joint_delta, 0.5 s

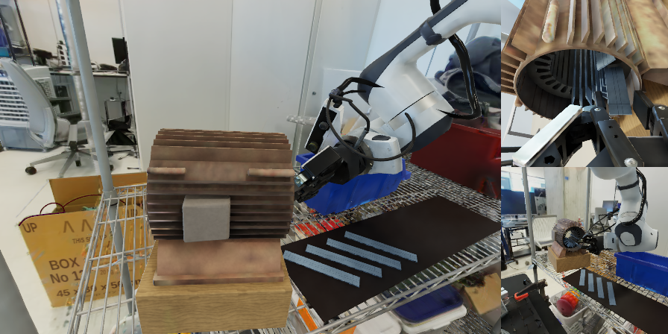R joints -5 58 7 -82 62 94 103, 600 251 151, -30 92 -25, 49 -8 -87, 36. Camera 267 423 365, 87 -27 -42, -26 -96 7

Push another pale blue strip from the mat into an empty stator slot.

R489491497480490497488499
